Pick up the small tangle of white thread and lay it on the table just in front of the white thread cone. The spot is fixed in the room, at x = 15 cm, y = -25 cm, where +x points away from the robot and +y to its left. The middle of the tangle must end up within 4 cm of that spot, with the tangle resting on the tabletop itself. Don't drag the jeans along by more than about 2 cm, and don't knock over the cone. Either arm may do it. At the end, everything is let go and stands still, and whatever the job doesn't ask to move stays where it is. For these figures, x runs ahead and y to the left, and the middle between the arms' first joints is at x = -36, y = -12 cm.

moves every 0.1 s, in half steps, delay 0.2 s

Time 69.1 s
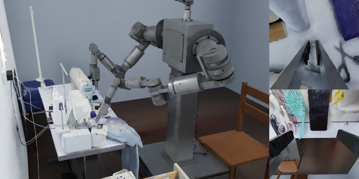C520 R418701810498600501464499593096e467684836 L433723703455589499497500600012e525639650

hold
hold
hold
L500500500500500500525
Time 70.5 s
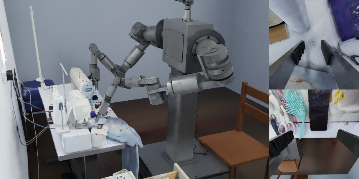C520 R418701810498600501464499593096e467684836 L433719703455589498497500600036e521636646

L518432500e466462459
L515442499
L512456501
L509470500
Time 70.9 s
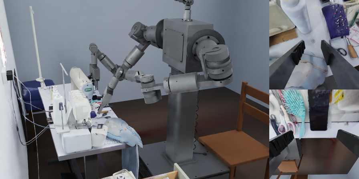C520 R418701810498600501464499593096e467684836 L437705703455589498497500600036e514630636

L506480499
L503490501
hold
hold
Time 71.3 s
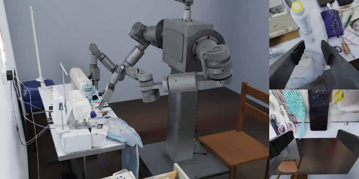C520 R418701810498600501464499593096e467684836 L439699703455589498497500600036e512627634

hold
hold
hold
hold
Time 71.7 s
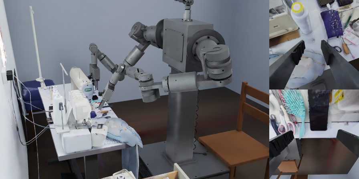C520 R418701810498600501464499593096e467684836 L439699704454589498497500600036e512627634

hold
hold
hold
hold
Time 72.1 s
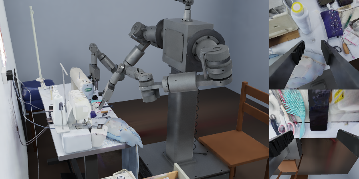C520 R418701810498600501464499593096e467684836 L439699704454589498497500600036e512627634

hold
hold
hold
hold
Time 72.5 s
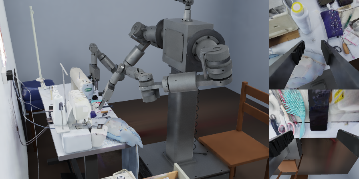C520 R418701810498600501464499593096e467684836 L439699704454589498497500600036e512627634

done
